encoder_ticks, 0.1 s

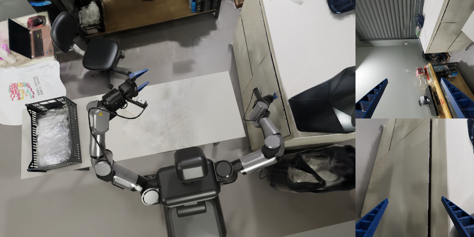R joints 95 -118 -75 -92 137 -43 120, 441 -660 135, 51 -59 -63, 6 -70 71, 100. L joints 51 144 100 -60 -24 -56 37, 509 100 630, 51 -84 -17, -9 15 -98, 101. Camera 11 -3 1570, 27 -1 -96, -18 -98 -4
3123,710,1192,1007,3604,1554,3418,100,2629,3682,3184,1364,1780,1408,2469,101

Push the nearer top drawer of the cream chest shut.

done
